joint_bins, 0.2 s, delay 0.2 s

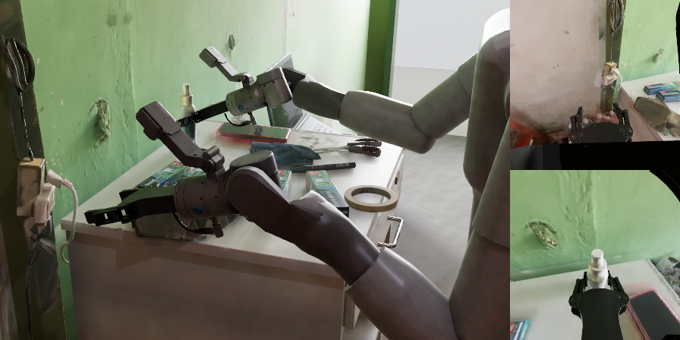R joints 42 15 6 -53 4 33 7, 738 -404 66, 90 -11 -43, -13 -99 0, 43. L joints -11 10 0 -116 -11 54 -5, 570 226 146, 94 -13 -30, -14 -99 0, 72. Camera 76 1012 572, 30 -88 -38, -94 -33 0

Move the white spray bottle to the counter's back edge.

129 128 128 131 128 125 128 0 128 128 128 128 128 128 128 255
